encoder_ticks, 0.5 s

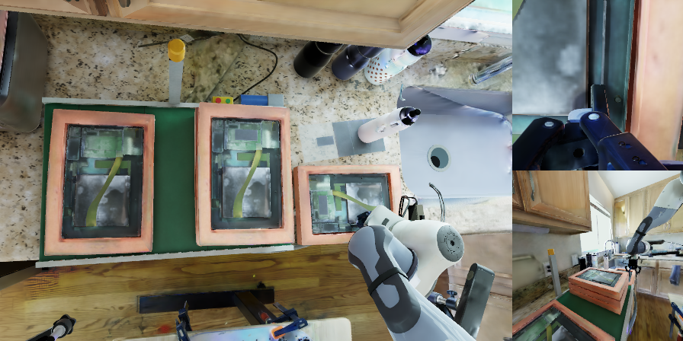R joints -35 10 -4 -138 3 147 -133, 380 -315 40, -1 1 -100, -100 -1 1, 53. Camera 452 199 934, 13 -25 -96, -4 -97 24
1649,2162,2000,476,2085,3725,536,53

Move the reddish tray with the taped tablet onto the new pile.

1649,2158,1998,470,2089,3727,534,54
